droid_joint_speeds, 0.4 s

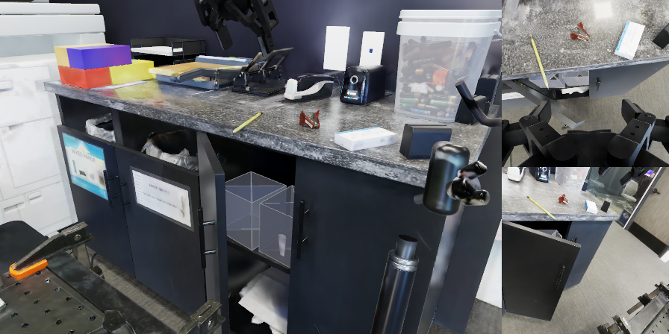R joints -189 -87 118 -150 -86 -2, 583 58 194, 50 -1 -87, -9 -99 -5, 85. Camera 92 -319 248, 73 55 -40, 60 -80 0

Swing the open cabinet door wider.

[0.00, 0.00, 0.00, 0.00, 0.00, 0.00, 0.00]
